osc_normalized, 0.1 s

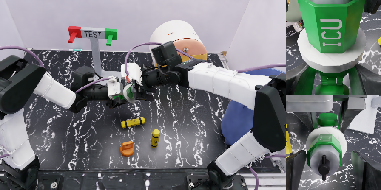R 291 -24 171, 26 76 -59, 86 10 51, 66. L 324 5 97, 21 -96 -19, -88 -10 -47, 46. Camera -254 -10 708, 69 -6 -72, -2 -100 6

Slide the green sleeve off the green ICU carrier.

[0.005, 0.004, -0.011, 0.001, 0.008, -0.005, -0.50, 0.000, 0.000, 0.000, 0.000, 0.000, 0.000, 0.20]
